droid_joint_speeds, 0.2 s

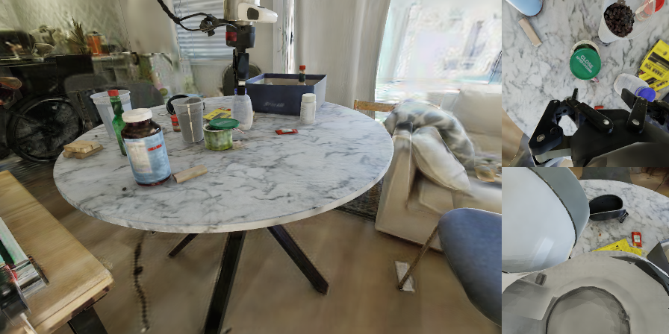R joints -11 29 -7 -97 8 122 22, 626 -184 147, -5 8 -100, 70 71 2, 88. Camera 82 -643 284, 69 55 -47, 60 -80 -4

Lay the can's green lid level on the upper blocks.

[-0.03, 0.16, 0.01, -0.25, 0.04, 0.50, -0.22, 0.01]
